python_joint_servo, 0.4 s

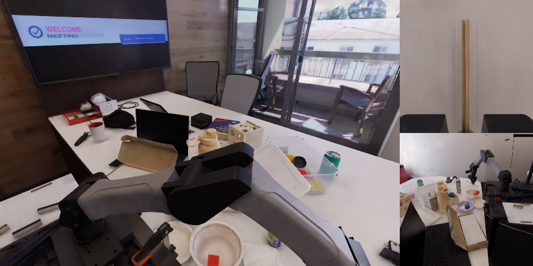R joints -61 159 122 -35 -5 -20, 258 -465 35, 23 -21 -95, -65 -76 1, 7. Camera -31 -405 592, 63 64 -44, 70 -71 -2
arm.servo_j([-1.067, 2.783, 2.129, -0.616, -0.096, -0.352])
arm.gripper.move(0.007)

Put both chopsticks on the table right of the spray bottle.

arm.servo_j([-1.066, 2.819, 2.143, -0.638, -0.101, -0.354])
arm.gripper.move(0.000)
